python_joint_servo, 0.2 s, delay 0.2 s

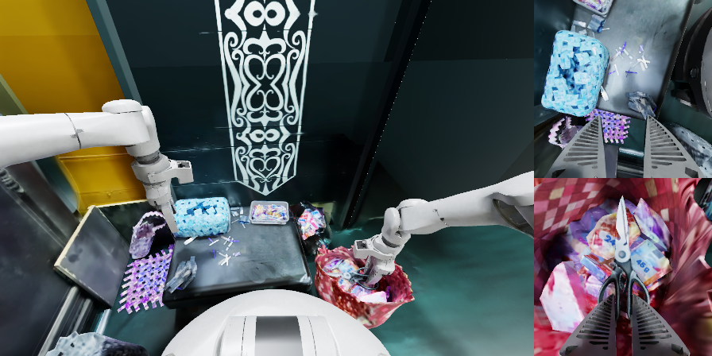R joints 25 -42 -135 -65 39 -15 32, 456 -371 153, 0 -1 -100, 99 -13 0, 26. L joints -34 60 96 -99 -14 60 -69, 510 325 427, 0 0 -100, -93 -38 0, 73. Base. Camera 45 24 971, 78 0 -62, 0 -100 0
right.servo_j([0.433, -0.731, -2.358, -1.128, 0.678, -0.267, 0.566])
right.gripper.move(0.026)
left.servo_j([-0.587, 1.055, 1.667, -1.736, -0.237, 1.050, -1.196])
left.gripper.move(0.073)
base.move(0.000, 0.000, 0.000)

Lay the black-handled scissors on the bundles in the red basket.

right.servo_j([0.419, -0.722, -2.353, -1.106, 0.680, -0.257, 0.568])
right.gripper.move(0.012)
left.gripper.move(0.072)
